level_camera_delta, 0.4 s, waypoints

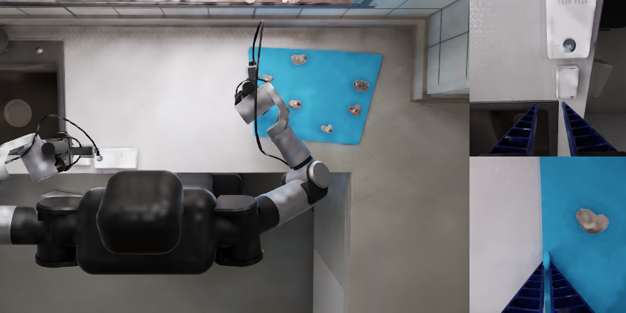R 88 1399 110, -1 98 21, 100 0 8, 9. L -527 1331 -77, 0 100 0, 1 0 -100, 36. Camera 1417, 2 100 -7, 100 -2 0

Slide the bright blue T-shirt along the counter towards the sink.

R346499516500497500491 L500500500500500500499
